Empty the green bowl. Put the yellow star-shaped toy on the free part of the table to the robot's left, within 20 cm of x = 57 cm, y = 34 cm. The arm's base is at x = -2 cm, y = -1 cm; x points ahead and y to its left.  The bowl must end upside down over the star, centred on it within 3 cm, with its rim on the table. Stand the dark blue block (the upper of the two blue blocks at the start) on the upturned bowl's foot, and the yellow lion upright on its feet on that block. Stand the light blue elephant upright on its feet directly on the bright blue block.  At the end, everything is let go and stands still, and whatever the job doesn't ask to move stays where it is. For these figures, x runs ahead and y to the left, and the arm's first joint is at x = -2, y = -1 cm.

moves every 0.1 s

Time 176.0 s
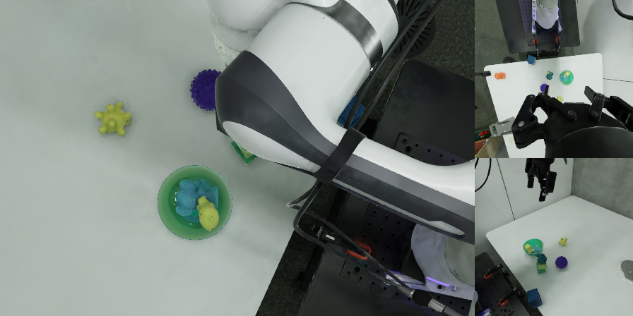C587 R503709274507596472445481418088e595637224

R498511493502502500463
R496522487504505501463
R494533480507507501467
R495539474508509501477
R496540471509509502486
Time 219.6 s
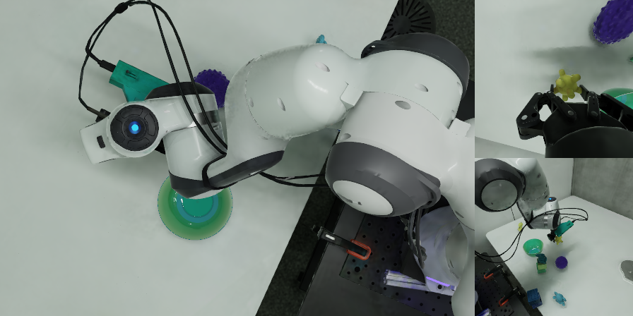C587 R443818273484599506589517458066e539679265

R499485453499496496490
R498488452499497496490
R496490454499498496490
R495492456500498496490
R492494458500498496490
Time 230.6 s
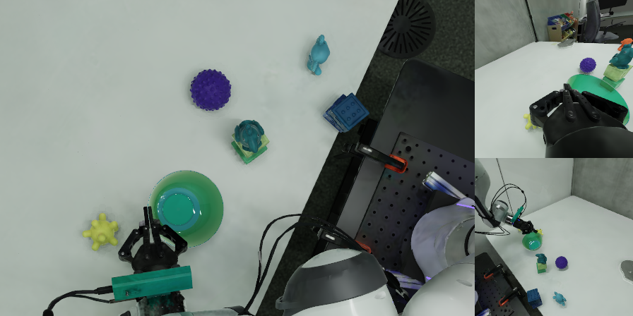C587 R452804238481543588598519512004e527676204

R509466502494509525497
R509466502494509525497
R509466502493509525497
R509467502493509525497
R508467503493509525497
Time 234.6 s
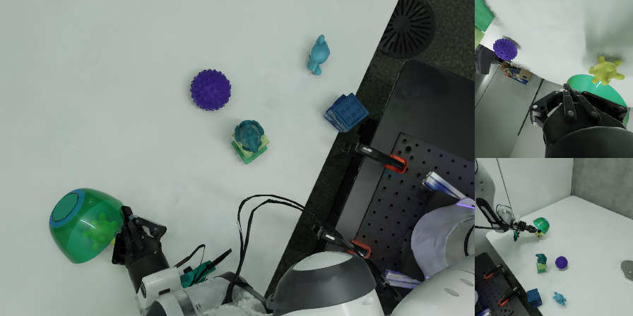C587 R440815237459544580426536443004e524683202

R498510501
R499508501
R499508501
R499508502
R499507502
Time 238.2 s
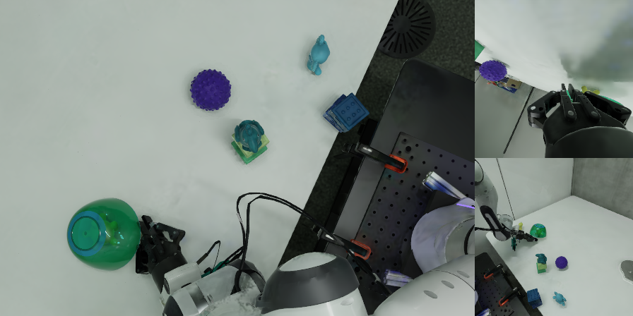C587 R448835231453556568436532430014e521689202

R535497501487492485500
R525473502491495490500
R516454500494498494500
R512444497495499496500
R514442497493500495500
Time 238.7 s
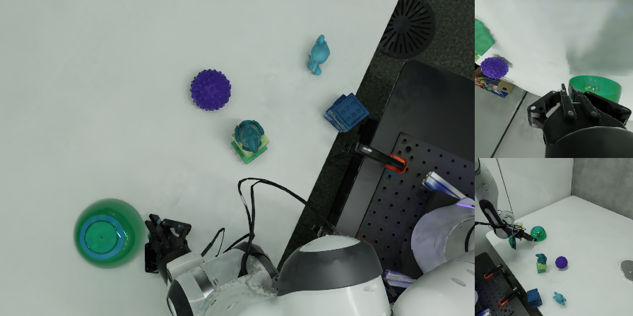C587 R451827231454564562443532424014e525678208

R518443499490502493500
R522444503487504492500
R524445506486504492500
R527446508485504492500
R530447508485504492500
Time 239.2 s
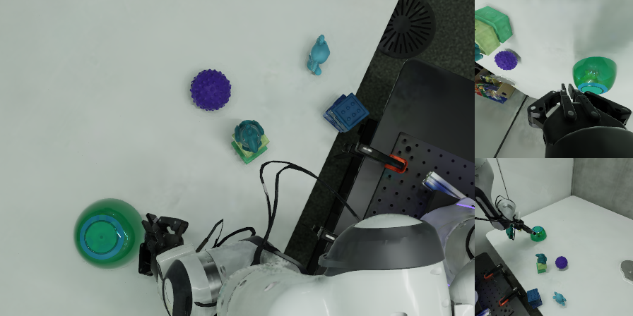C587 R453809233461574555443527423014e536662214

R534449510486504492500
R536451510486504493500
R540454512486503493500
R542456514486503493500
R545460516486503493540
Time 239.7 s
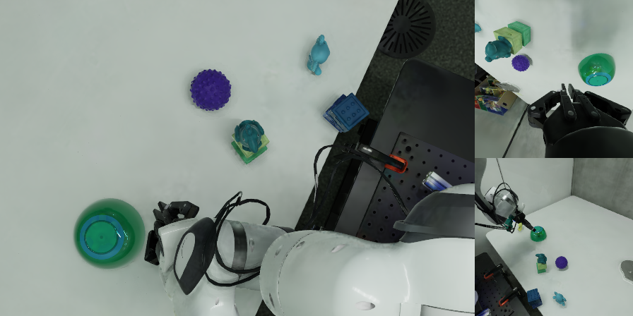C587 R461793239470584546441521422016e550650222

R546463518486504494540
R548467519486504495540
R549470520486503495540
R550474521487503495540
R550476522487503495534
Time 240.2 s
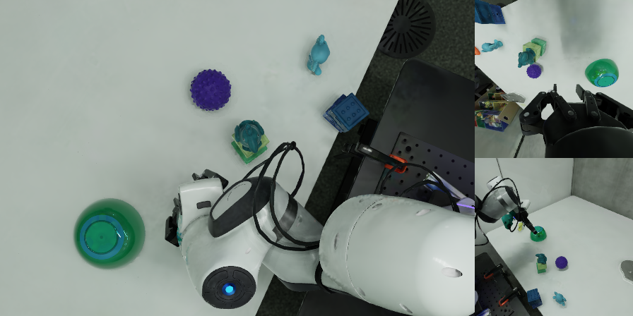C587 R475784248480592534439515423057e566642226

R550479522487503496525
R550482523487503496517
R550485524488503497508
R549488524488504497500
R549491524489504497500
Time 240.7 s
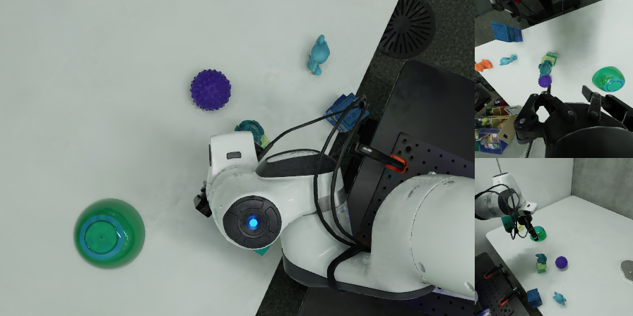C587 R490780258489597521436509424078e579638227

R549493524489504496500
R550495525490504495500
R549496525489504495500
R548498524489505495500
R547500524489505495500
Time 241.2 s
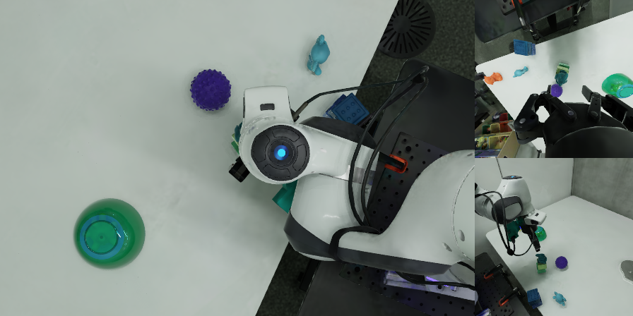C587 R506780269498600510433505426078e586637228

R547502523489505495500
R546504523489505495500
R545507522489505495500
R544508522490505495500
R542511522490505494500
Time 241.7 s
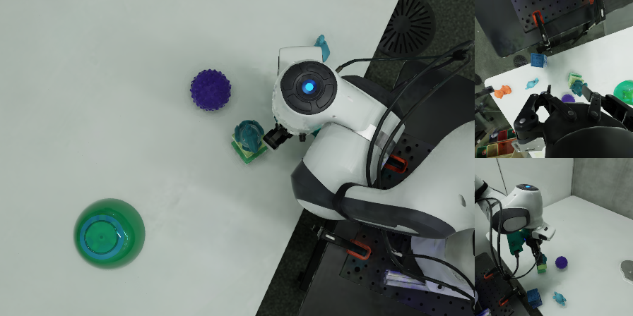C587 R523783278506600497430502429078e588637231

R541514523490505494500
R539517523490505493500
R538520525490505493500
R537524524490506493500
R536527523490506492500
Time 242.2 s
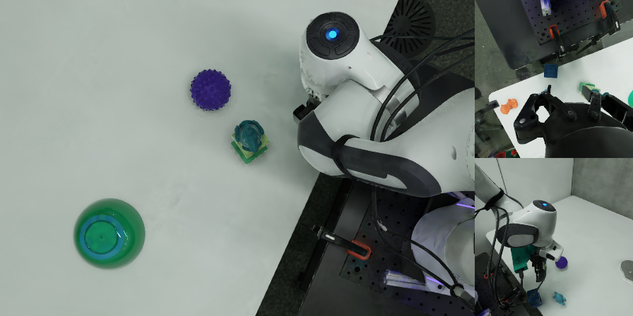C587 R537789285514598485427500432078e583639235

R533530519491505492500
R528531515491505492500
R521527511493504494500
R515525507495503496500
R510522504496503497500
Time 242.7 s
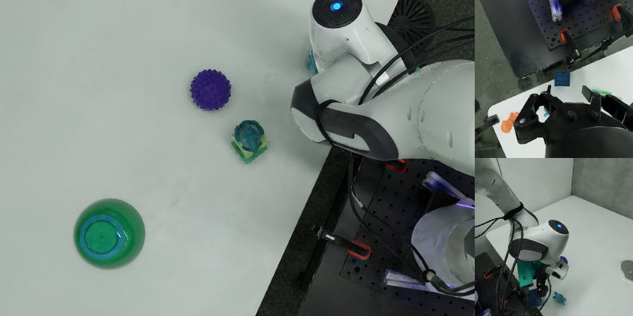C587 R547799288522595476425501434078e570643242

R506519501497503498500
R503516500498503499500
R501514500499503500500
R500512501499503501500
R500512502500503502500
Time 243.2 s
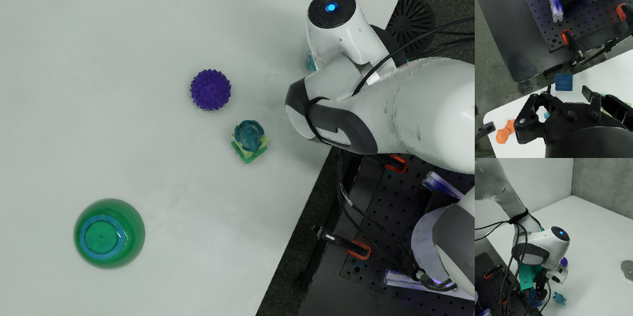C587 R549804287524593474424501435078e565646244

R500512502500502502500
R501512502500502502500
R500509502501502502500
R499507503501503502500
R499504503501503503500
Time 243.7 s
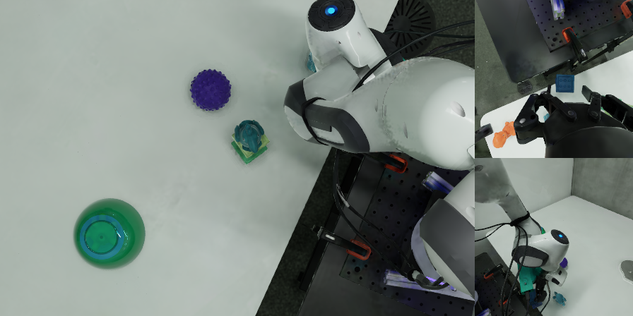C587 R550807287525593474425501434078e562647245

R498503503501503503500
R498502503500503503500
R499502503500503502500
R500501502
R500501502
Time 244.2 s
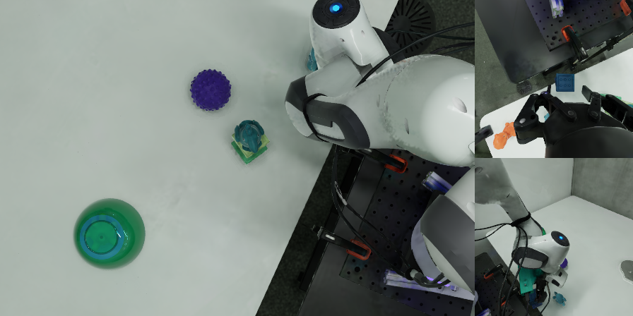C587 R549807287523594473423500436078e562648246

hold
hold
hold
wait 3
R500511498
R501522495
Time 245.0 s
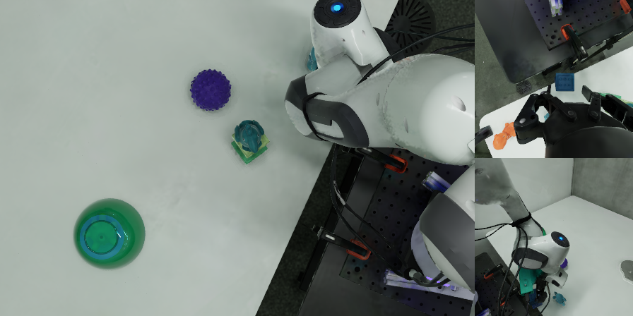C587 R549808287522594473423500437078e562648247

R504532492
R508538490
R510536491
R510531492
R507520496
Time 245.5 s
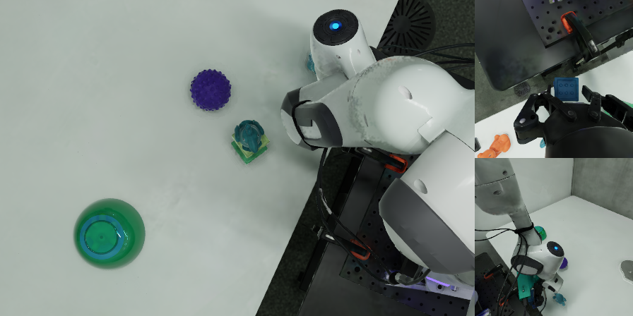C587 R551820284522594473423500436078e554655251

R503511499
R500503501
R498500502
R499498502
R499498501
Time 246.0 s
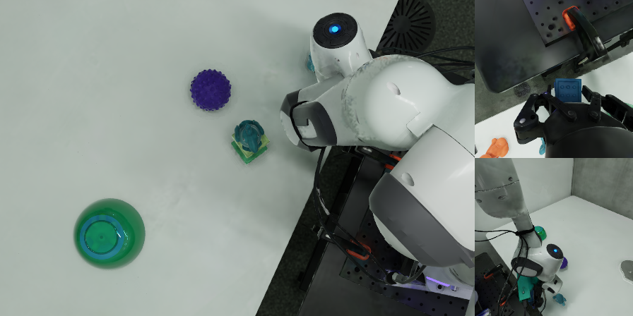C587 R551822284523594473423500436078e552657253

R500499500500500501460
R500500499500500501460
R500500499500500501460
R500499499500500500460
R501499499500500500460
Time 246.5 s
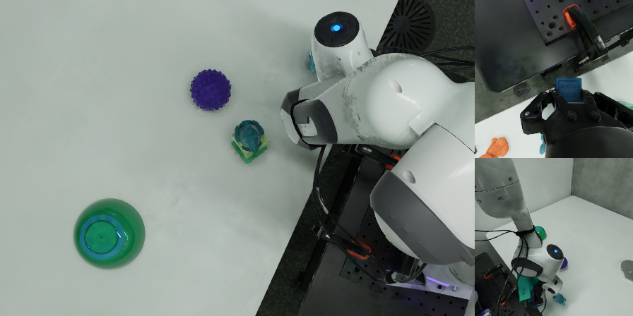C587 R551822284522594473423500436048e552656253

R501499498500500500460
R501488498500500500460
R501476498500500500460
R501461498
R502449497
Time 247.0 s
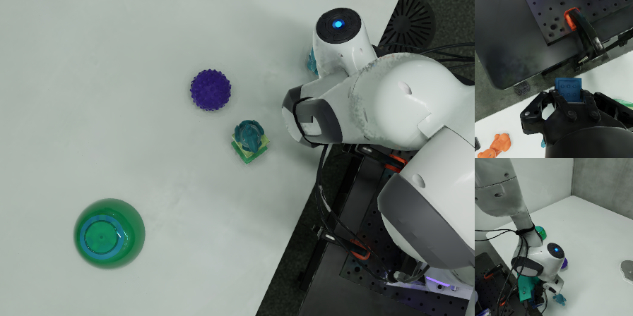C587 R551819285521594474423499436048e555654251

R502441494
R501438490
R502438488
R502439487
R503440487
